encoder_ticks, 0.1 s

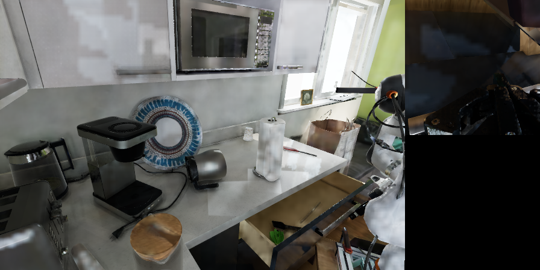R joints -75 19 -27 -141 51 124 -119, 11 -389 -91, 56 16 -81, 32 86 40, 0. Camera 324 535 568, 40 -84 -36, -90 -43 0
1192,2262,1741,448,2634,3457,697,0

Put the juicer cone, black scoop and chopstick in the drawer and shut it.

1225,2300,1783,508,2674,3472,752,0
